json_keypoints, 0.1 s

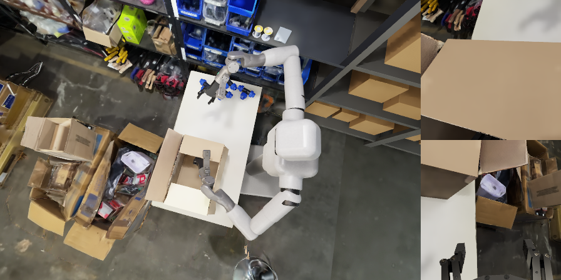R 471 -255 458, 51 56 -65, 82 -8 57, 72. L 465 47 282, 34 -68 -65, -94 -19 -29, 0. Camera 369 239 1588, 3 -23 -97, -99 -14 0
{"right": {"points": [409.8, -322.2, 535.6, 433.9, -251.1, 431.4, 508.6, -258.5, 483.9]}, "left": {"points": [424.6, 128.7, 360.0, 455.9, 45.1, 279.2, 474.7, 48.9, 285.0]}}

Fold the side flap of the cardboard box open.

{"right": {"points": [409.9, -322.3, 535.5, 433.6, -251.2, 431.1, 509.0, -258.7, 483.9]}, "left": {"points": [424.4, 124.3, 375.5, 455.8, 40.2, 295.3, 474.5, 44.0, 301.1]}}
